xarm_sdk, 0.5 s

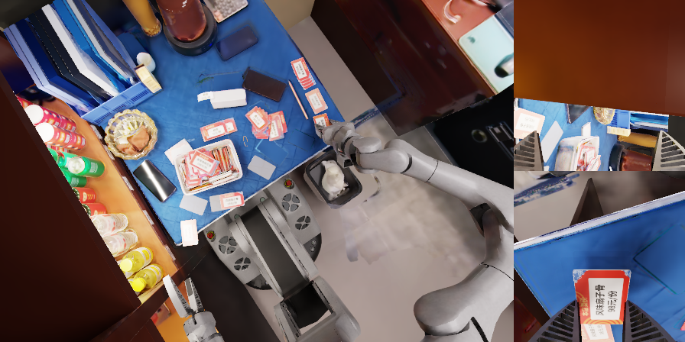R 515 -426 47, 48 -16 -86, 32 95 0, 46. L 357 262 220, 92 0 -39, 39 2 92, 119. Camera 432 -63 1080, 8 -6 -100, -56 -83 0
right.set_servo_cartesian([514.7, -425.5, 47.1, -179.7, 30.2, 161.6])
right.set_gripper_position(325)
left.set_servo_cartesian([356.9, 262.5, 220.4, 112.8, 0.9, 90.4])
left.set_gripper_position(841)

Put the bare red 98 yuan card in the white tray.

right.set_servo_cartesian([549.7, -293.2, 87.7, -183.9, 30.5, 166.8])
right.set_gripper_position(308)
